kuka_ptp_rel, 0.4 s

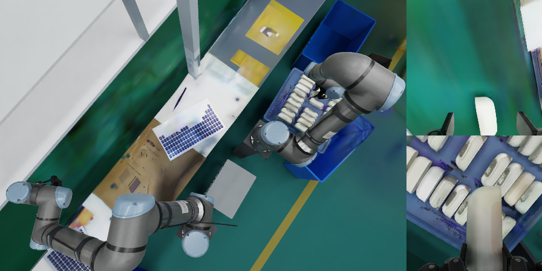R joints -179 -123 -122 -30 94 50, -108 -771 -119, 6 11 -99, -65 75 4, 39. L joints -61 -119 -87 -52 101 139, 662 574 129, 8 27 -96, -94 33 1, 72. Camera 159 39 1256, 9 -12 -99, -80 -60 0

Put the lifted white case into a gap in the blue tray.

R: PTP_REL {A1 -3.81, A2 -14.47, A3 7.84, A4 10.25, A5 -1.85, A6 15.00}
R: GRIP(0.3)
L: PTP_REL {A1 -0.39, A2 -3.71, A3 -0.86, A4 6.46, A5 3.29, A6 -2.93}
L: GRIP(72.1)
